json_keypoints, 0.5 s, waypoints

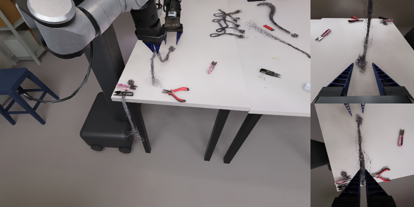R 253 -150 149, 9 33 -94, 97 -25 0, 14. L 300 115 32, -3 -85 -53, -100 3 1, 61. Camera 365 -774 552, -15 63 -76, 99 12 -10
{"right": {"points": [242.2, -189.6, 261.9, 236.1, -146.2, 148.9, 268.9, -154.6, 149.0]}, "left": {"points": [303.3, 216.6, 94.7, 258.9, 115.9, 31.9, 340.3, 113.4, 31.1]}}

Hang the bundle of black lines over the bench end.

{"right": {"points": [242.1, -189.5, 261.9, 239.3, -146.9, 149.0, 265.8, -153.7, 149.0]}, "left": {"points": [318.7, 197.4, 73.4, 263.6, 102.5, 9.7, 345.2, 90.9, 9.6]}}
